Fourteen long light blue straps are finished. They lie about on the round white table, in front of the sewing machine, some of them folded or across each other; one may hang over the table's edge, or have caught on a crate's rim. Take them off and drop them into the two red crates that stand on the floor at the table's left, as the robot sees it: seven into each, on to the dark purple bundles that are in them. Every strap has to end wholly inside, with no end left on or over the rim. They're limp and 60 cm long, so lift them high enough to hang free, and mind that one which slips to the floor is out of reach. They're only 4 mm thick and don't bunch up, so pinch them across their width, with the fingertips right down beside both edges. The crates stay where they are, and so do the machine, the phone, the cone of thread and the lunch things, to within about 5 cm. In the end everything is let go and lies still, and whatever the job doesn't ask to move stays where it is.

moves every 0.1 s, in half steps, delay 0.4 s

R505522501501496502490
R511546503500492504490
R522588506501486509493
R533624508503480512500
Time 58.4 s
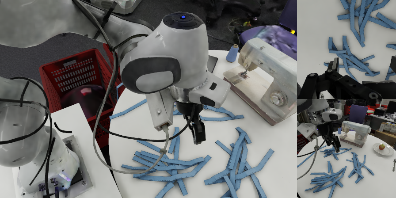C550 R533633328520598493481511598087e408532319

R544658511504474514500
R551680512503472517500
R555692511504470519500
R562694510502470520500
R565678508500470516500
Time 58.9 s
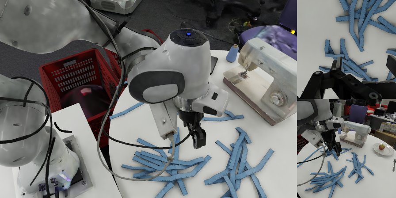C550 R534645328517598494474510596077e417532321

R567664507499472514500
R561634508500476512500
R553608508501480509500
R544574504503486505500
R536548502504490502500
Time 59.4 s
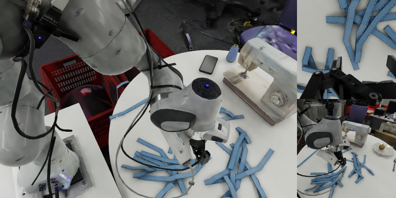C550 R540679330505600499457503590077e447538329

R528524500503494501500
R522508501
R515500503
R513496502
R510496501
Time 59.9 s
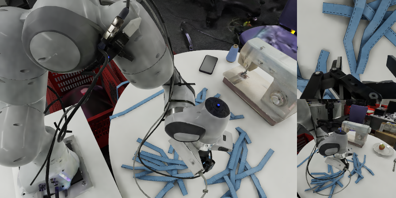C550 R546697331499600498447501585077e465549334

R507498500
R507498500
hold
hold
hold
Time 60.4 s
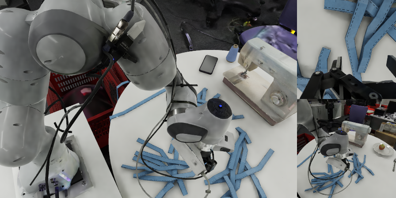C550 R547698331500600498447501585077e467550334

hold
hold
hold
hold
hold
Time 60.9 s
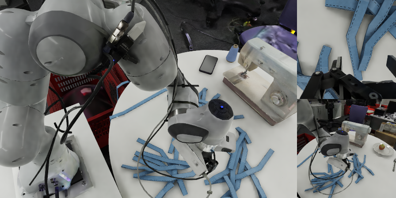C550 R548698331500600499446500584077e467550334

R498502501
R498506501
R501512502
R502516503
R504516502
R505518501
R507518500
R507516500
R509518499
R509518499
R509516499
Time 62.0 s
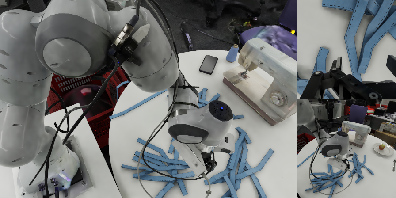C550 R548700332499600500446500584077e469551334

R509518499
R509520499
R509516499
R508518498
R508518498
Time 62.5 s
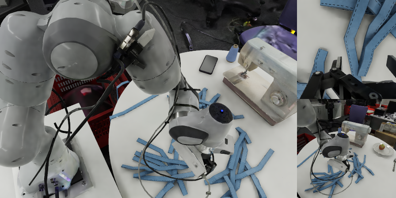C550 R548703332498600500447499584077e471553335

R508516498
R508518498
R508520498
R509516499
R509516499
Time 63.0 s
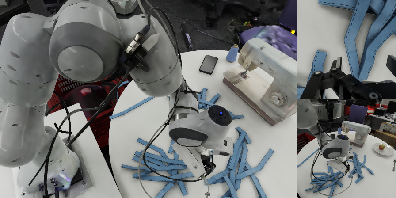C550 R548706332498600500447499585077e472555335

R509514499
R508514498
R506516499
R506516499
R506516499
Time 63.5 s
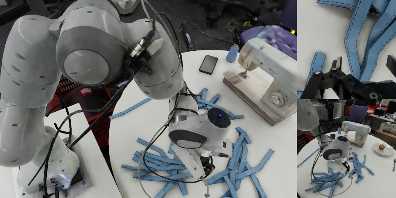C550 R548709332498600500447499585077e474557335

R508516498
R508514498
R508514498
R508514498
R506516499
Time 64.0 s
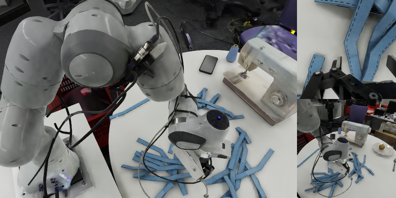C550 R548711332498600500447499585077e475558335

R506516499
R506520499
R500500500500500500500
hold
hold
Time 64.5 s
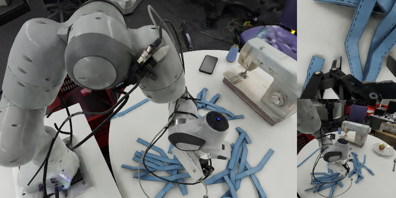C550 R548713332498600500447499585077e476559335

hold
R495494499499500498500
R490488499
R490488499
R490488499
R490488499
R490488499
R490488499
R492488498
R496490498
R499494498
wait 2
R502504499
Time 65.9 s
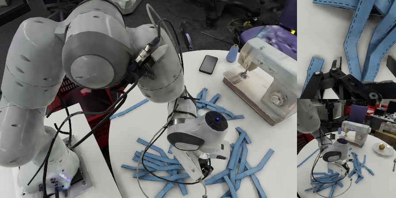C550 R547712332498600500447499585077e476558335

R502504499
R502502499
R503502498
R503504498
R502504499
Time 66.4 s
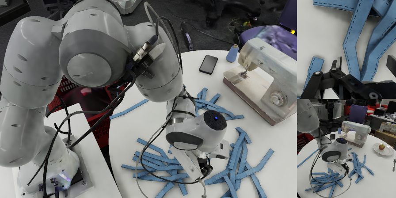C550 R547711332499600500447499585077e475557335

R503504501
R503504501
R503504501
R503504501
R503504501
R503504501
R503504501
R503502501
R504502500
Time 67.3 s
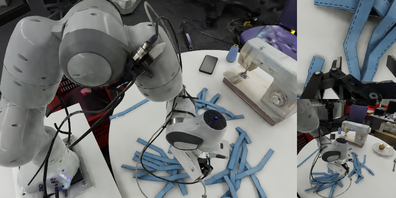C550 R547711332499600499446500584077e475557335

R504502500
hold
hold
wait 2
R500498500501500497460
R500498500501500497460
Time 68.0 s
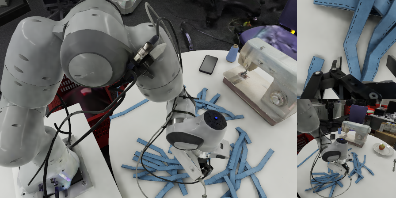C550 R547711332499600499447500585077e475558335

R497498499502500499460
R496500500500500500460
R494500501500500500460
R493502500500500500460
R490498499501500502461
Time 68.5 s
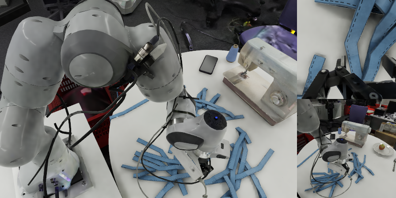C550 R548711332500600499447501585061e475558335

R490498499501500502461
R490498499501500502461
R490498499
R490498499
R490498499
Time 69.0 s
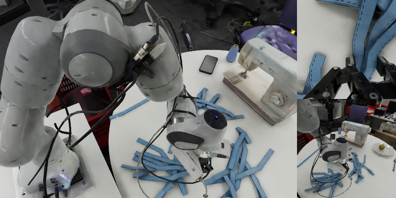C550 R548711332500600499447501585038e475558335

R490498499
R490498499
R490498499
R490486499
R493476500
R497450502
R502424503
R505388504
R503360505
R499328510
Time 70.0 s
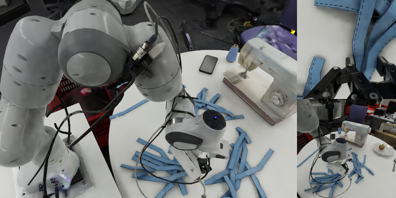C550 R547710332499600499447500585038e474556334

R494308517
R489294525
R487292529
R486292527498500497467
R487296526498500497476
